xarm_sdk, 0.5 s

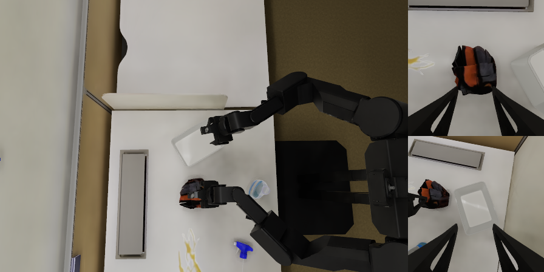R 516 -220 232, 53 11 -84, 20 -98 0, 65. L 555 19 121, 42 1 -91, 0 -100 -1, 64. Camera 555 -14 1367, -1 -17 -98, -100 2 1
right.set_servo_cartesian([516.0, -219.9, 232.3, 179.7, -33.0, 11.7])
right.set_gripper_position(555)
left.set_servo_cartesian([554.9, 19.0, 120.5, -179.6, -25.1, 0.0])
left.set_gripper_position(542)

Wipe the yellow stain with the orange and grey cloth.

right.set_gripper_position(550)
left.set_servo_cartesian([569.3, 23.8, 88.6, -179.2, -23.8, 1.3])
left.set_gripper_position(550)
